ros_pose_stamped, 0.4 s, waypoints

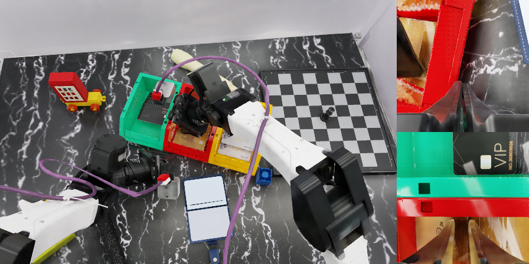R 467 13 35, 22 63 -75, 94 -35 -2, 14. L 380 44 39, 27 -86 -44, -78 7 -62, 0. Camera 133 -8 753, 40 -2 -91, -7 -100 -1
right_pose: {position: {x: 0.4666, y: 0.0133, z: 0.0352}, orientation: {x: -0.770, y: -0.531, z: -0.287, w: 0.209}}
right_gripper: {position: 0.0144}
left_pose: {position: {x: 0.3802, y: 0.0441, z: 0.0394}, orientation: {x: 0.448, y: -0.721, z: 0.512, w: 0.131}}
left_gripper: {position: 0.0000}

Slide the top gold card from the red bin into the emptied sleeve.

right_pose: {position: {x: 0.4476, y: 0.0179, z: 0.0541}, orientation: {x: -0.773, y: -0.528, z: -0.285, w: 0.206}}
right_gripper: {position: 0.0143}
left_pose: {position: {x: 0.3802, y: 0.0443, z: 0.0396}, orientation: {x: 0.452, y: -0.718, z: 0.513, w: 0.130}}
